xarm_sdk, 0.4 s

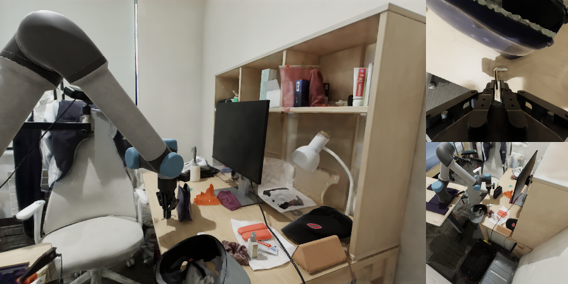R 511 271 45, -1 0 -100, 24 -97 0, 8. Camera 223 -483 451, 55 83 -14, 84 -55 3
arm.set_servo_cartesian([510.9, 270.6, 44.5, 180.0, 0.5, 13.9])
arm.set_gripper_position(83)

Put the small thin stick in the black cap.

arm.set_servo_cartesian([512.5, 271.1, 49.7, 180.0, 0.0, 13.8])
arm.set_gripper_position(2)
